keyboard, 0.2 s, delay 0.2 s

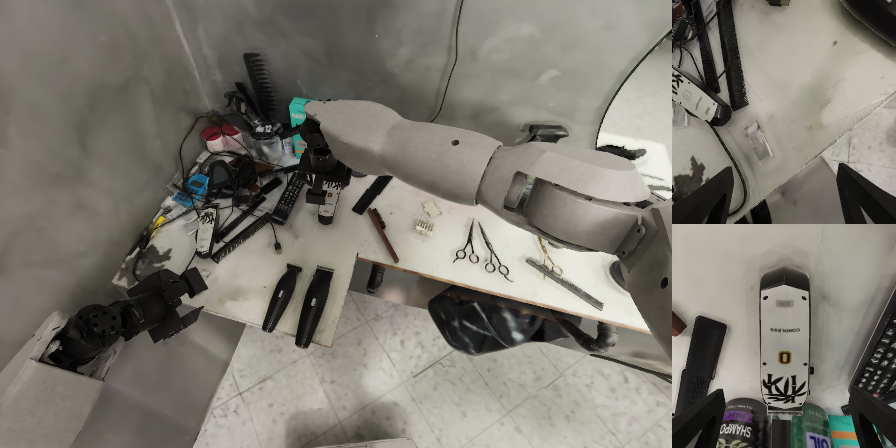R -23 618 544, 4 99 15, -98 1 18, 76. L -287 609 250, 23 78 59, 52 41 -75, 64. Base. Head -5 56. Camera 726, 0 83 57, 100 0 0

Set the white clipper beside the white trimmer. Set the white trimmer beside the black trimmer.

R> a3 r1 L> a3 r2 w14 k1 e7 j5
